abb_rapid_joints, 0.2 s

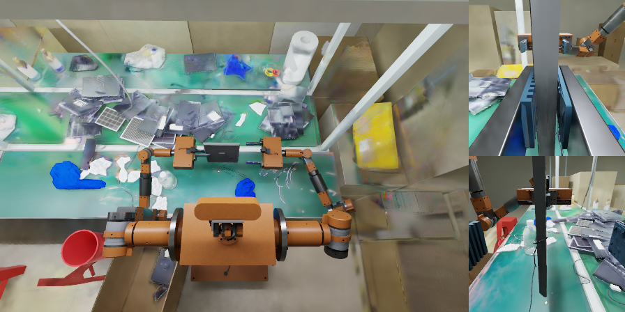R joints 122 -62 -120 -86 122 66 -77, 388 -94 299, 1 100 -1, 100 -1 -1, 88. L joints -96 -88 94 -115 -90 86 59, 384 106 301, -1 -100 0, -100 1 0, 11. Camera -33 -8 1342, 36 -1 -93, 0 -100 1
T_ROB_R: MoveAbsJ [121.6,-62.3,-119.7,-85.7,122.3,65.9,-76.8], vmax, fine, tool0;
T_ROB_R: g_MoveTo 88.0;
T_ROB_L: MoveAbsJ [-96.5,-88.1,94.0,-114.9,-90.3,86.2,58.6], vmax, fine, tool0;
T_ROB_L: g_MoveTo 10.7;

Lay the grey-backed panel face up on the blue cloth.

T_ROB_R: MoveAbsJ [121.6,-62.9,-120.0,-85.9,121.8,65.5,-76.5], vmax, fine, tool0;
T_ROB_R: g_MoveTo 80.7;
T_ROB_L: g_MoveTo 0.0;
